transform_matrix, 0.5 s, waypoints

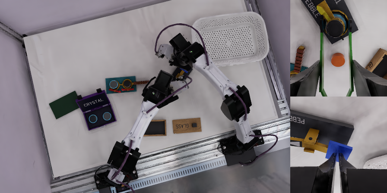R 416 -135 71, 8 13 -99, 82 -57 -1, 0. L 310 10 90, 6 -35 -94, -98 -18 0, 52. Camera 219 108 1322, 8 -2 -100, -26 -97 0
right matrix: 0.566 0.820 0.083 0.416 0.810 -0.572 0.129 -0.135 0.153 -0.005 -0.988 0.071; gripper: 0.000
left matrix: 0.174 -0.983 0.061 0.310 -0.920 -0.184 -0.347 0.010 0.352 0.004 -0.936 0.090; gripper: 0.052

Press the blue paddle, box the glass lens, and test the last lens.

right matrix: 0.564 0.820 0.097 0.417 0.808 -0.572 0.139 -0.130 0.170 0.000 -0.986 0.085
left matrix: 0.174 -0.983 0.061 0.310 -0.920 -0.184 -0.347 0.011 0.352 0.004 -0.936 0.090; gripper: 0.049
